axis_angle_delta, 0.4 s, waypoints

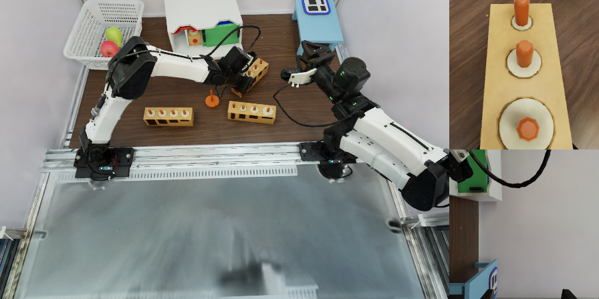R 251 -281 232, 91 42 0, 1 0 100, 50. L 308 -120 32, 48 -50 -72, -69 -73 5, 52. Camera -291 -23 746, 39 -1 -92, -3 -100 0

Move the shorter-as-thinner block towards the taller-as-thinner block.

right rotation: 0.10 1.00 -0.02 0.1; gripper: 5.0
left position: 0.7 0.8 -0.2; rotation: 0.43 -0.45 0.78 3.8; gripper: 1.1
